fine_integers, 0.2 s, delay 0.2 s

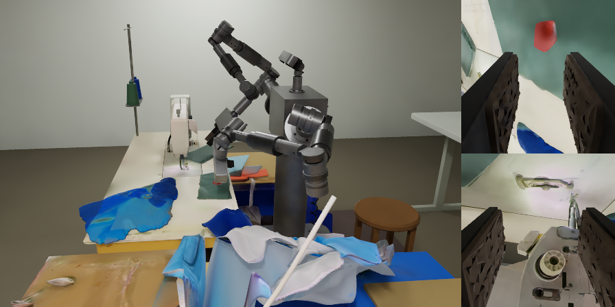R 337 -67 363, 68 0 -73, -11 99 -11, 38. L 319 240 336, 0 -74 -67, 1 67 -74, 22. Camera 429 1714 951, -10 -93 -34, -99 11 0
33726,-6738,36303,-1760,23819,-762,3814,31936,23952,33600,-110,-28725,12704,2231

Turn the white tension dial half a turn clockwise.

35313,-4968,38325,-3777,21573,-1910,3744,31944,23946,33611,-106,-28738,12721,2216
